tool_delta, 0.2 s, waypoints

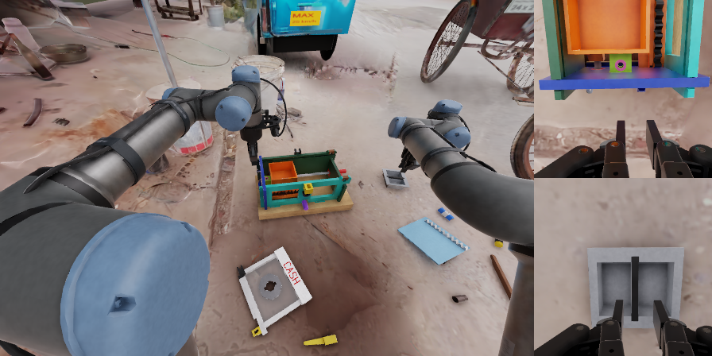R 632 652 625, 0 100 0, -20 0 -98, 28. L -63 494 528, 0 100 -1, 11 -1 -99, 20. Camera 750, -2 75 66, 100 3 0

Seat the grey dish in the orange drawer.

R499499519500500500501 L500500500500500500499
